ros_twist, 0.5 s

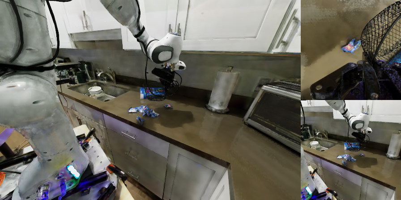R 616 -14 185, 20 22 -95, -7 98 21, 4. Camera 51 -422 448, 63 63 -45, 71 -70 1

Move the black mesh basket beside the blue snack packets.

twist: {linear: {x: 0.015, y: -0.123, z: 0.000}, angular: {x: 0.00, y: 0.00, z: 0.00}}
gripper: {position: 0.000}
